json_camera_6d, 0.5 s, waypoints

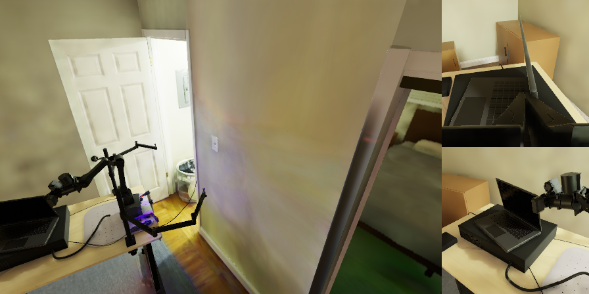R -1101 317 1399, -93 34 -12, -27 -45 85, 0. Camera 1167, 0 -88 -47
{"arm": {"position": [-1.101, 0.317, 1.399], "rotation": [-0.240, -0.825, -0.512, -0.272, -0.450, 0.851], "gripper": 0.000}}

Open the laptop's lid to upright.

{"arm": {"position": [-1.108, 0.301, 1.423], "rotation": [-0.231, -0.825, -0.516, -0.273, -0.454, 0.848], "gripper": 0.000}}
